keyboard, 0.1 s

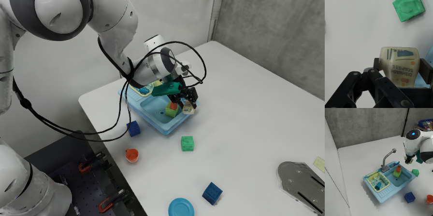R 120 638 576, 47 85 -24, -75 53 40, 63. Camera 828, 0 75 67, 100 0 0

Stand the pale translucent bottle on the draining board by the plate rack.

> a13 w7 i2 e1 l2 x39
